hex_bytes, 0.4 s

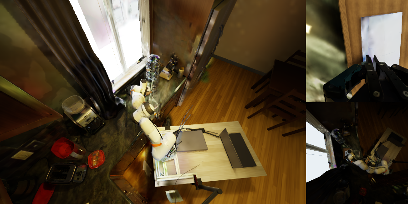R -141 1250 933, -13 97 18, -57 -22 79, 9. Camera 1267, 0 84 54, 100 0 0

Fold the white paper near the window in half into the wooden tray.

800800800800800800FFF
